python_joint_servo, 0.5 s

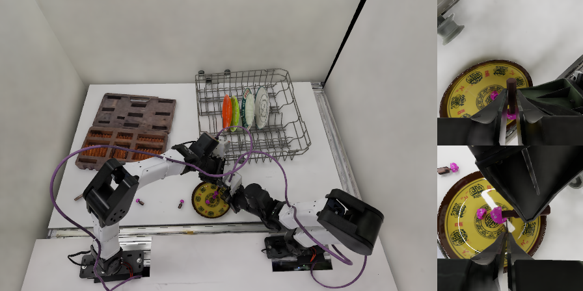R joints 50 71 5 40 0 0, 191 -80 45, 58 69 -43, 77 -64 0, 2. L joints -50 112 76 -26 19 -25, 232 -71 72, 6 -56 -82, -51 -73 46, 11. Camera -166 -9 984, 52 -7 -85, -10 -99 2
right.servo_j([0.872, 1.241, 0.095, 0.696, 0.002, -0.002])
right.gripper.move(0.002)
left.servo_j([-0.864, 1.946, 1.335, -0.448, 0.330, -0.431])
left.gripper.move(0.011)

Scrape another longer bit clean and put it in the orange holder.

right.servo_j([0.905, 1.236, 0.127, 0.680, 0.008, 0.005])
right.gripper.move(0.000)
left.servo_j([-0.864, 1.946, 1.335, -0.449, 0.330, -0.431])
left.gripper.move(0.000)
